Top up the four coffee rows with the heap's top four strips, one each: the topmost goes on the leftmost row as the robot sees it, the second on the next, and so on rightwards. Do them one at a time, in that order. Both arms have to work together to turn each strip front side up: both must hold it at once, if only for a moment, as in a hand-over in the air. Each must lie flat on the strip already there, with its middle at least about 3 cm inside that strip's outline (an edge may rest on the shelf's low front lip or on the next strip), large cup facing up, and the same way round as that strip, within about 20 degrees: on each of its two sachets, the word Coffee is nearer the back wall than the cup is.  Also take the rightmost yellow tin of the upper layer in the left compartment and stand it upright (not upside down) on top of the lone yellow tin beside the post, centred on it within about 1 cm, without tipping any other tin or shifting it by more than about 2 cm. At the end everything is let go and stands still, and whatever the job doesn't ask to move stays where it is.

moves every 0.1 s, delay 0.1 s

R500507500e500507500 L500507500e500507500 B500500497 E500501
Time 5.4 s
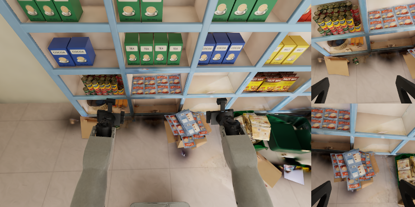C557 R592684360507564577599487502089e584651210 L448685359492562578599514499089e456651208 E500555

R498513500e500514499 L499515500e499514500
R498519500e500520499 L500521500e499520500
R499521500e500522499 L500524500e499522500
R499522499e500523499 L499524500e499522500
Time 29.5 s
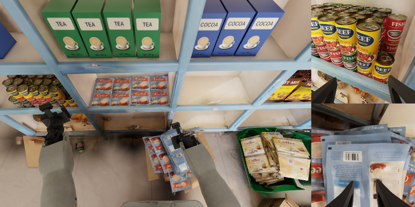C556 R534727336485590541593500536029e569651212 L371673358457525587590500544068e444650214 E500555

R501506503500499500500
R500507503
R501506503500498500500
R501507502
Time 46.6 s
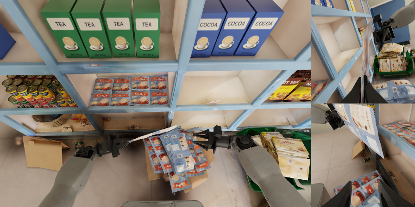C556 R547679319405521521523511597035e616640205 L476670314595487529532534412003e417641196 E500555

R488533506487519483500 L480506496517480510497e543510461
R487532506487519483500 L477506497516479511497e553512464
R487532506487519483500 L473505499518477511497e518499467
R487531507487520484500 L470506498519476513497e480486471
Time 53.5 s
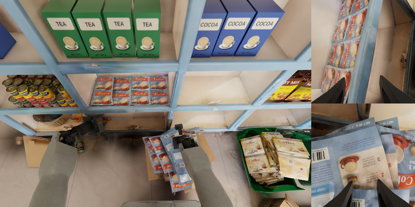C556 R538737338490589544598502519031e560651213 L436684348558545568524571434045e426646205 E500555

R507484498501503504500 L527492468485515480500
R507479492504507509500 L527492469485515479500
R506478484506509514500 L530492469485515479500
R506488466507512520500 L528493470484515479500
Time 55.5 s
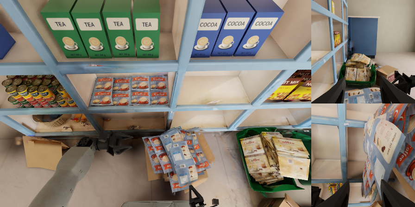C556 R549730271475510596509599492041e557635156 L475669311598482500500499400045e412640210 E500555

R508524495503506508500 L500502499
R502513499502503505500e507509513 L503503498e487494504
R500507502e509505505 L502502499e488495504
R499501502 L497501500
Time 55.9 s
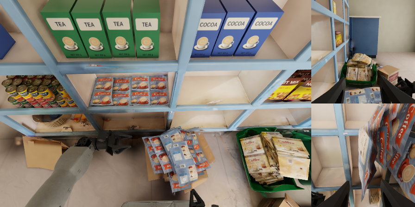C556 R551737269481505598499600495041e558639163 L475670311598482501500499400045e410639211 E500555

R507502500 L495499504
R506502500 L502501499
R503502500 L504503497
R502501500 L502502499
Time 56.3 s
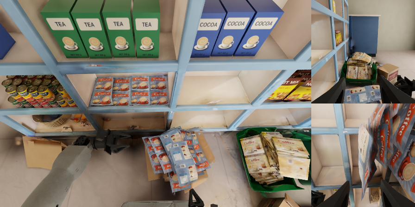C556 R552737269481505598500600495041e559639163 L473669312599483500500499400045e408638212 E500555

hold
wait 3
R499501507
R499501512
R497501519500499499500
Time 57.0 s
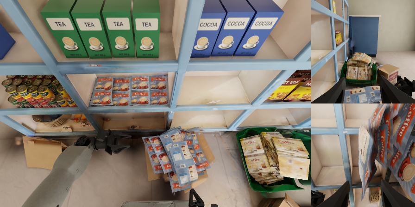C556 R552737270481505598500600494041e559640163 L474669312598482501501499400045e408638212 E500555

R496500525500498499500e512508512
R496500528e515509514
R499500527501497499500
R503501517500499499460
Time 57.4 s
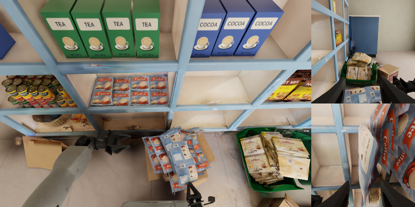C556 R550737278478506597501600495041e562642167 L474669312598482501501499400045e408638212 E500555

R501501508500499500460
R499502500500500500474
R498503497499500500494
R498503498
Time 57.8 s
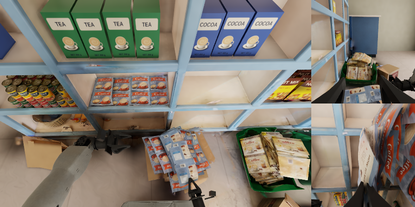C556 R551736283478505598502600496004e563643169 L474669312598482501501499400045e408638212 E500555

R498503498
R498503497
R499492498501498499497
R499483498503497498497
R499472499505496496497
R501466501507495495497
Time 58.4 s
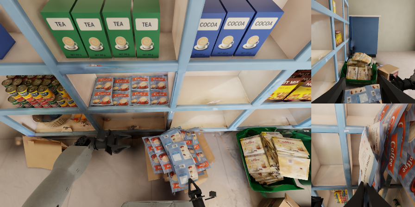C556 R550732282476505597504600496004e565641166 L474669312598482501501499400045e408638212 E500555

R499461506508494495497
R497463509508494495497
R495466512514490491497
R494469514520485486497e533507513
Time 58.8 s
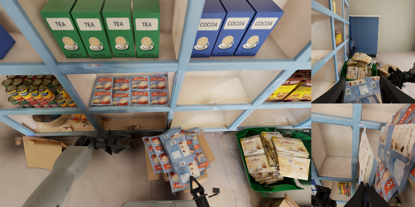C556 R549719283468497595511599507004e570639161 L474669312598482501501499400045e408638212 E500555

R496470518522483484497e538509521
R499469524522483484497
R498466526522483484497
R492465526522483485497
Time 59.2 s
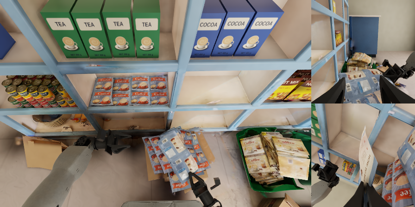C556 R546709288444482581527589538004e582641167 L474669312598482501501499400045e408638212 E500555

R490464525523483485497
R492466525523483485497
R493465526522483485497
R494465526522483485497
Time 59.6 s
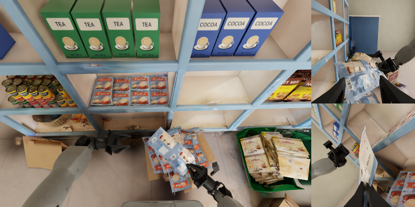C556 R541697295422476558530567568004e594643178 L474669312598482501501499400045e408638212 E500555

R493465525523482485497
R493466524523482484497
R493465525522483485497
R493464525522483485497
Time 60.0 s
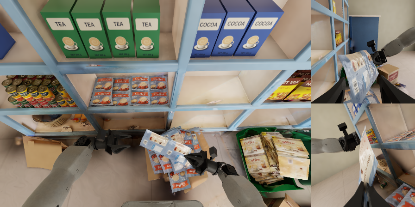C556 R537685303406482530522537590004e605643192 L474669312598482501501499400045e408638212 E500555

R494468523520485486497
R495470521519486488497
R496475518516488491497
R495479515513489492497
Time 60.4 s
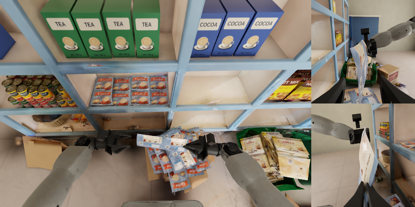C556 R534675310400496507506510599004e612642206 L474669312598482501501499400045e408638212 E500555

R497486511508494495497
R499492505504498499497
R500497502e497503500
hold
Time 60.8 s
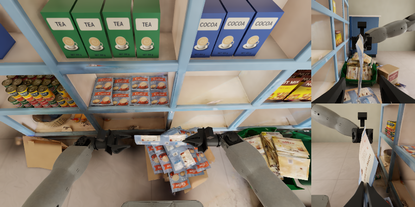C556 R533670313400501499499500600004e614641212 L474669312598482501501499400045e408638212 E500555

hold
R499498501
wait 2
L506503500
L512506500
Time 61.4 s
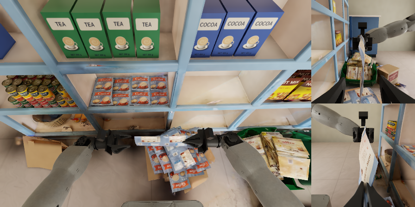C556 R533671313400501499499500600004e614641212 L474669312598482501501499400045e408638212 E500555

L520508500501501500500
L526509500e506504507
L528509501e507504508
L525509501
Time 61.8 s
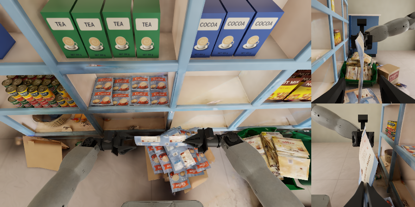C556 R533670313400501499499500600004e614641212 L482672311598482500500500400045e410639213 E500555

L512506503501499501460
L506502502501500500460
L502501500500500500469
L501501500500500500490
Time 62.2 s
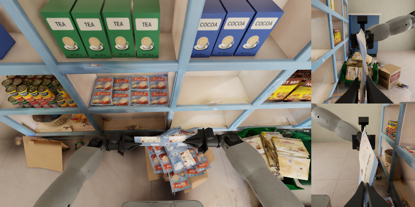C556 R533670313400501499499500600004e614641212 L486674312598483501501500400007e412640214 E500555

hold
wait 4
R500502500500500499533
R500502500500500499533
R500502500500500500524
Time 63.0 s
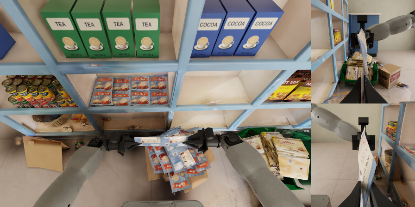C556 R533670313400501499499500600021e614641212 L486674312599483500501500400003e412640214 E500555

R501503499499500500506
R501503499
hold
hold
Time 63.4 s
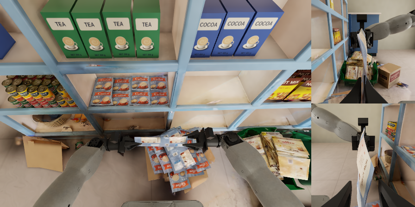C556 R533670313400501499499500600035e614641212 L486674312599483500501500400003e412640214 E500555

R510501500
R519501500
R529504501 L498501501506494501497
R537509500 L495501501512488502497
R527518504495507492500 L492501499517483503497
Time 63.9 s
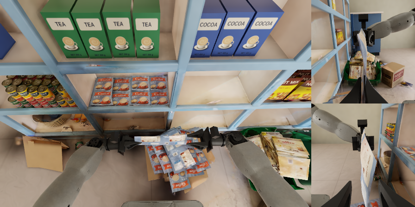C556 R540669314400500499499500600035e616640211 L485673314599484505506507400003e412640212 E500555

R514526508491514486500 L493505494519481504497
R499532507488517483500 L491506493520480505497
R490536506487517482500 L491504495520480504497
R486536507487518482500 L491503496519480507497e539512457
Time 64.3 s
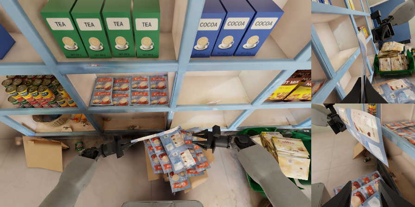C556 R546680319404521519522510597035e620638207 L480674314595487529531536412003e415640199 E500555

R485534509488519482500 L491503497517479510497e551514456
R485533509488519482500 L490503498518478511497e561513457
R483533509488518483500 L488503498520477511497e544506462
R483532510488518483500 L484504500520476513497e526500467
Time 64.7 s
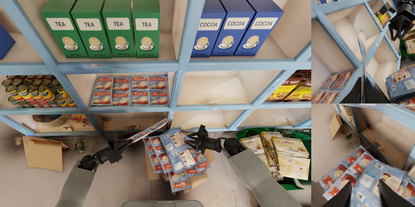C556 R542694324423552538552516584035e614641203 L474675316586490551546559434003e429644186 E500555

R483532512488519483500 L479503500521475516497e527499469
R482531513488519483496 L471500503519474519497e534500469
R481529515489519484500 L471500503517473522497e537499469
R482527515490518485500 L473500504515472524497e534498471
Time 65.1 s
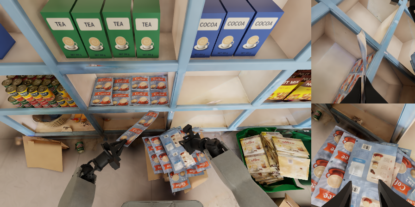C556 R538708328452576544577511563033e599646203 L466677317571493570547579461003e437643177 E500555

R483526512490516486500 L472499505514472525497e528497475
R484522510491514489500 L471501511513473525497e525499484
R485518510493512491500 L474501516511475523497
R490510506496506496500 L482507532505480519497
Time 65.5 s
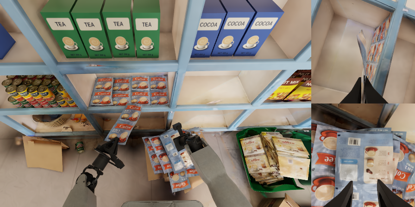C556 R533719332479589541590501544032e580651208 L455679320543500591525596488003e447643171 E500555

R494503503 L486507549501482517497
L489506561500485515497
R505502502 L493505563501487513497e508516551
R504502501 L497507562502494507497e499514555
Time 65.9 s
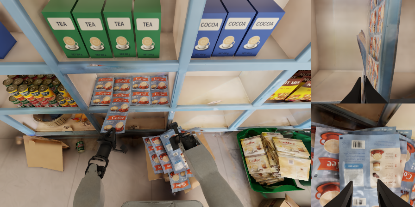C556 R530720332482590539591501541032e573651210 L448683337518508598503600491003e455647181 E500555

R503501501 L498508559501499503497
R502501501 L495503539
L496502539
L499500527
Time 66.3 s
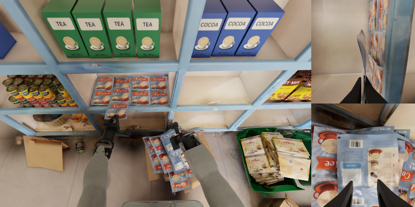C556 R531720333482590539591501541032e573651210 L448686357514508599501600492003e455651200 E500555

L499510534
L500500527
L499503538
L499497529
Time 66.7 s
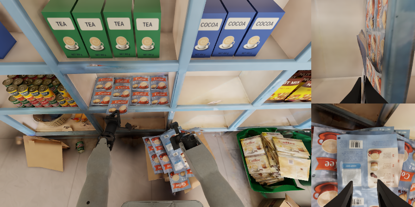C556 R531720333482590539591501541032e573651210 L448690367514509599501600491003e454651211 E500555

L499503537500500501497e492498538
L499498529e492498528
L496505530
L494503534
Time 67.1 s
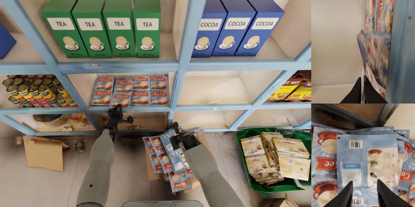C556 R531720333482590539591501541032e573651210 L449692378515510598500600490003e453650223 E500555

L497507531499500501497
L499502525
L500502519500500500497
L500507516499500500497
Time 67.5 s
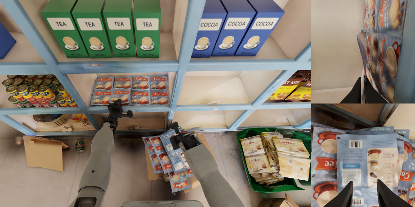C556 R531720333482590539591501541032e573651210 L447695388514511598501599489003e453648234 E500555

L501505510
L501499505
L501498502
hold
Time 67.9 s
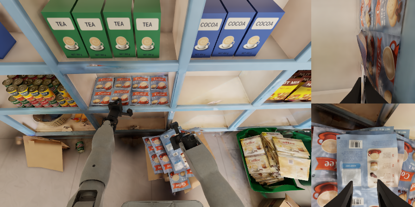C556 R531720333482590539591501541032e573651210 L446697391514513598501599487003e453647239 E500555

hold
R497506508 L498498504
R494512515 L495497506
R490517525 L495496507497500501514
R486518530 L496498506492501501506
R484518532501499500500 L496498503488501500513
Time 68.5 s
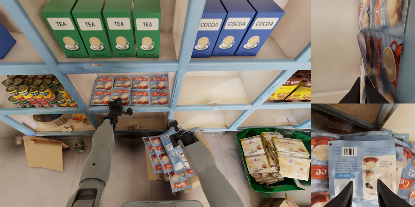C556 R531726339483590539592500540032e571651217 L446698392514517597500598483008e452647240 E500555

R483518533 L497499501486500500508
R484520532 L498499497487500500513
R485520532 L500500495489500500509
R488518521 L500500489495500499505
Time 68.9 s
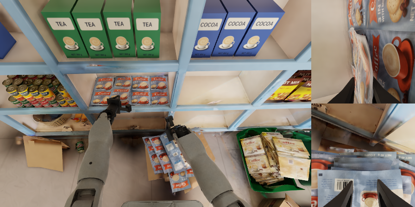C556 R526734351483590540591499541032e565650230 L445696393514535592500593465022e452647239 E500555

R491516510 L500503483
R496513500 L500505478
R499513494 L501506478
R501508489e508503494 L501497467499500500511
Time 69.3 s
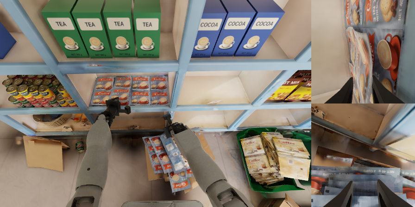C556 R525738356483590540591499541032e562648237 L445696388514537592500593462025e452649233 E500555

R502505486e511504489 L501490454499500500511
R506506480 L504487446499500499517e492507441
R508507485 L505499460498500499512e492504459
R508508482 L506498459498501500507
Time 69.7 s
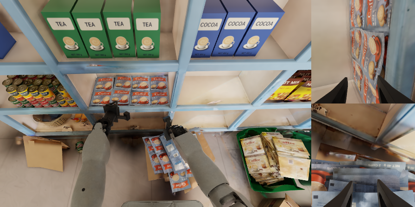C556 R524739352482589541591499541032e565649234 L447690373516537592502593463042e451651217 E500555

R508507479 L504494464492507491500
R510508474 L508486467488513481500
R511508473 L508490469486515479500
R511508473 L509490470486515480500
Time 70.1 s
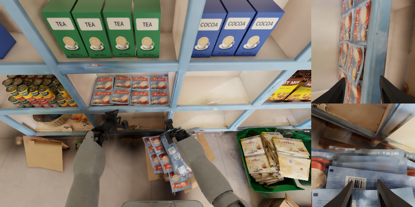C556 R527739347482589542591499541032e568650228 L451688358534545583513585449045e449651207 E500555

R508505479 L514489469486516479500
R505502485 L515490469486515479500
R502494491499501503500 L513491468486514479500
R500486495500503506500 L512491468486515479500e476497499
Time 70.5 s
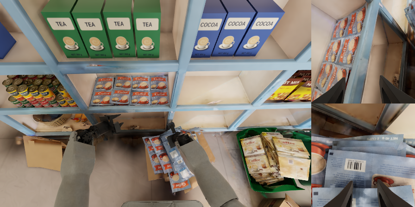C556 R529738342482589541591499541032e570651222 L457682346565543563524566429045e443650206 E500555

R503481489500506511500 L511492469486515479500e474496501
R504478482501508516500 L509494468485515480500
R509488466502511521500 L510493469485515480500
R514500453502513524500 L512493469485515479500
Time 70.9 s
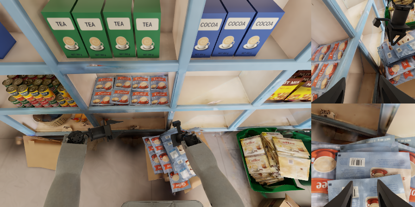C556 R531728340471584546593515532032e572651213 L463677333588528538524542413045e436649206 E500555

R516507444501515526500 L512492470485515479500
R515505443502515528500e496493436 L512492470485514479500
R514501444502515529504e494491440 L511493473486513481500e477494503
R514499446503516529500e491489444 L510494476487512482500e472493502
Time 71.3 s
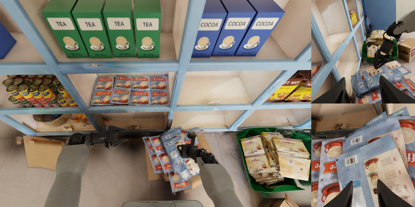C556 R540728324454569556587546516032e572650193 L470672320599503514513517402045e433648208 E500555

R515501447502516527505 L504496477489512486500
R514503447502515526500 L498496483491509489500
R512502450502514526500 L501498492495504494500e481494502
R512501452502514526500 L503501497498501498500e475492502
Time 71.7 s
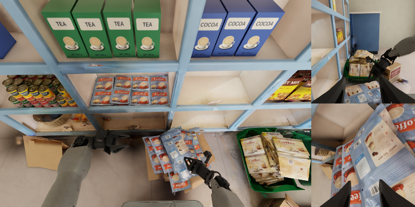C556 R547725306445545570565576502037e569645175 L473670312599483501501502400045e426646208 E500555

R512505454501514526500 L496504498
R512507457502514525500e494491478 L489501503
R510515461501513523505e499495487 L496501502e479492505
R510520464501511520505 Le476491505
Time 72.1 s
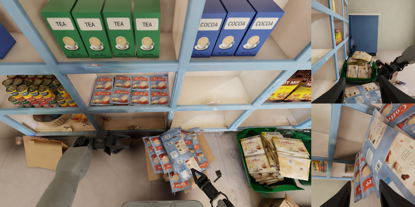C556 R554725290448521583532595496037e565642166 L473670312599483501501501400045e420643209 E500555

R510528472501509516500 L497503498
R509530480501508514500 L492500504
R503528489501507511500
R500522495501506510500e504510520 L505503497e479491505
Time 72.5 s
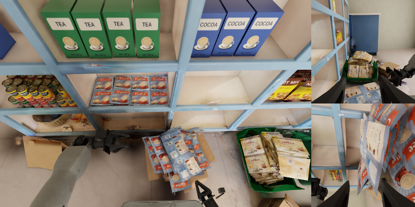C556 R559735278455510589510599494041e565642168 L472669312599484500500501400045e415641210 E500555

R498512499501503506500e505506511 L502502499e479491505
R498504500 L494502499
R504501501 L493497505
R503500500 L504501499
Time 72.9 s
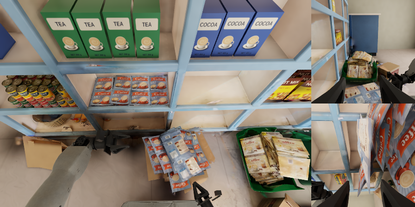C556 R557739278458506590502600495041e565644173 L472669312599484500501501400045e411640211 E500555

L506504497
L502503498
hold
hold
